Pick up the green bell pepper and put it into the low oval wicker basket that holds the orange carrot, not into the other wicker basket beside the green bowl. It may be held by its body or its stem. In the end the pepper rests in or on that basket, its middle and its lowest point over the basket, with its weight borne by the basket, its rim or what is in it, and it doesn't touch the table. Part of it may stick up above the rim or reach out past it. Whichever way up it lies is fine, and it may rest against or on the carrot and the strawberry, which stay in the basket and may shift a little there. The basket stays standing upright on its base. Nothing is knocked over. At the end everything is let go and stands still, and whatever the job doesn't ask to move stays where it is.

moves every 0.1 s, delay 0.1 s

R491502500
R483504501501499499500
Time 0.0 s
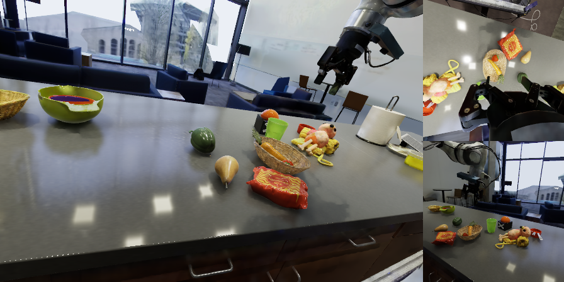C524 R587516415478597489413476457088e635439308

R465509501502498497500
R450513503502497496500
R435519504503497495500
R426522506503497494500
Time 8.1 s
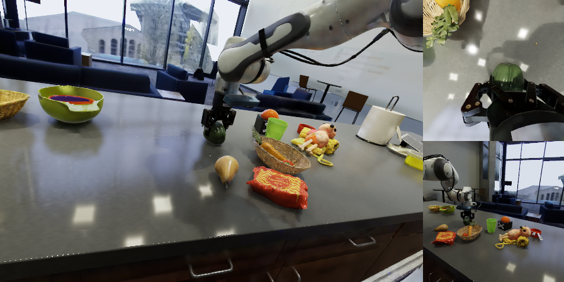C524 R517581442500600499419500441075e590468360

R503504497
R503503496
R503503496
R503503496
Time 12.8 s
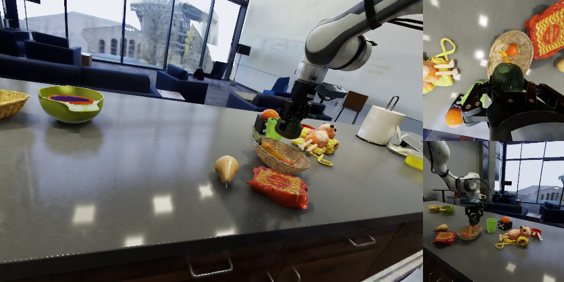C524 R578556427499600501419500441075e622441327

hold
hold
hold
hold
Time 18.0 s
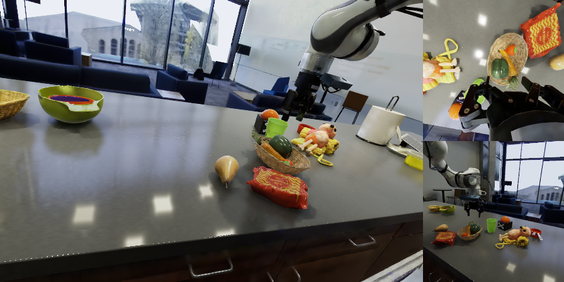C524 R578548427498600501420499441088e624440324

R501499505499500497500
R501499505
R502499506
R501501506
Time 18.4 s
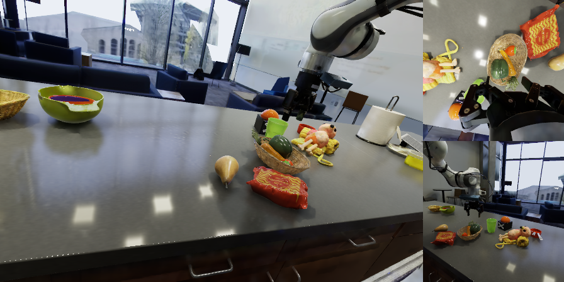C524 R578547427499600500420499440088e624440324

R501502505
R500503503
R499502502
hold
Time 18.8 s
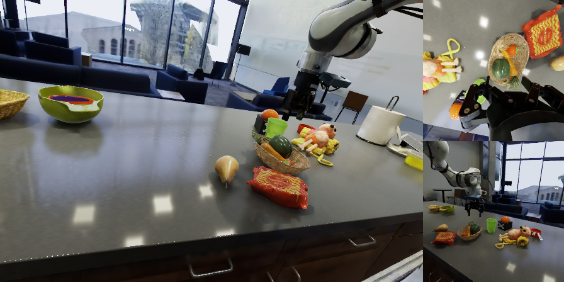C524 R578548428500600500420500440088e623441325

hold
hold
R501499498
R501499498
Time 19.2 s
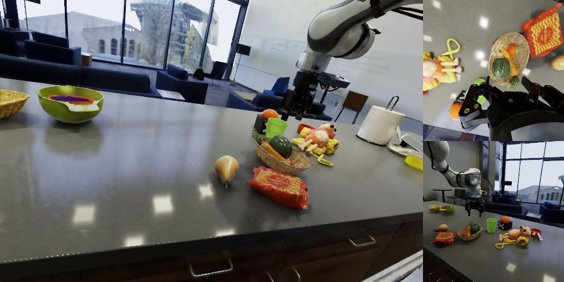C524 R578548429500600500420500441088e623441326

R501499498
R501499498
R501499498
R501499498
R501499498
R501499498
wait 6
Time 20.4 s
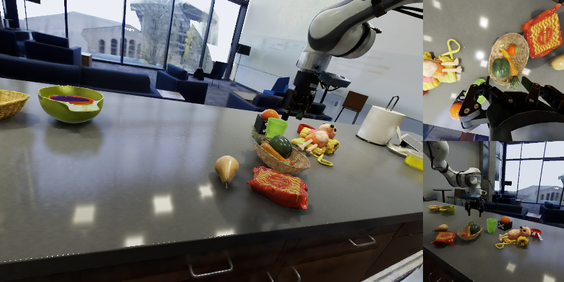C524 R578548428500600500419500441088e623441326

hold
hold
hold
hold
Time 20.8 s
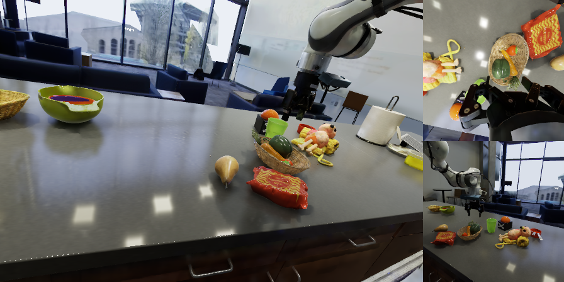C524 R578548428500600500419500441088e623441325

done
